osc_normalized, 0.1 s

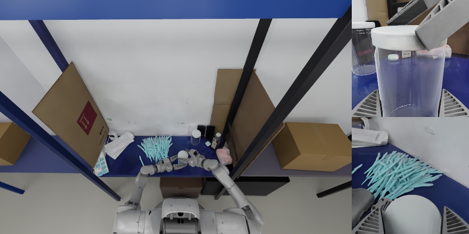R 512 -28 155, 54 59 -60, 74 -67 1, 86. L 509 -27 54, 40 -88 -26, -91 -42 1, 89. Camera -74 7 1358, 63 2 -77, 2 -100 -1

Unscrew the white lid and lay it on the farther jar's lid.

[0.014, -0.010, 0.014, -0.008, -0.001, -0.152, -0.27, 0.014, 0.001, 0.010, -0.004, 0.000, 0.024, -0.31]
